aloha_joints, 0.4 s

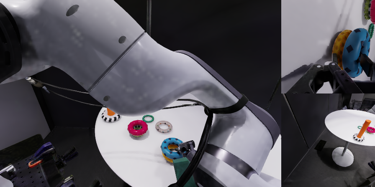R joints -45 51 -5 -85 53 98 -51, 530 -332 38, 33 74 -58, 25 53 81, 45. Camera 190 -492 494, 60 64 -48, 72 -69 -2
[-0.791, 0.897, -0.091, -1.477, 0.921, 1.715, -0.884, 0.51]

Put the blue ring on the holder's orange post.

[-0.788, 0.893, -0.091, -1.479, 0.921, 1.716, -0.881, 0.51]
